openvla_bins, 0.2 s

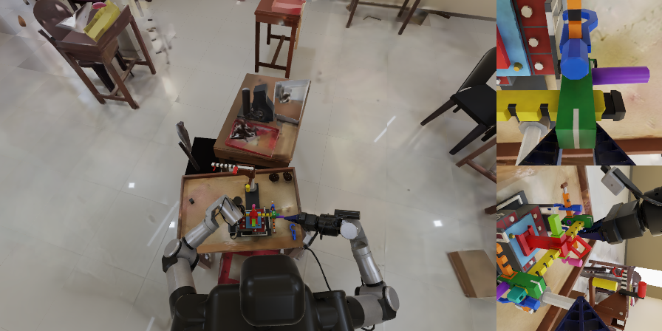R 176 249 1088, -87 5 50, -44 -56 -70, 0. L -77 235 1239, 2 24 97, -100 2 1, 25. Camera 1338, -2 -50 -87

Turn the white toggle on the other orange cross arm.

128 128 128 128 128 128 0 128 125 114 128 128 128 64
